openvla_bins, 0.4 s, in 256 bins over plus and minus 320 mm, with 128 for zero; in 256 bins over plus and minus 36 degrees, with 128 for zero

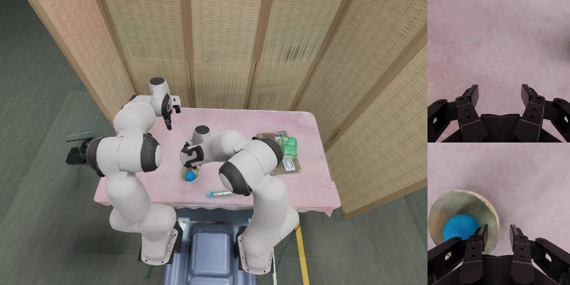R -98 136 1297, -13 60 79, 72 -48 49, 32. L -260 -111 1270, -1 52 85, 23 83 -50, 60. Camera 1248, 1 -52 -85

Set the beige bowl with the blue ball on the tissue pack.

127 130 131 128 128 128 96 128 128 128 128 128 128 179
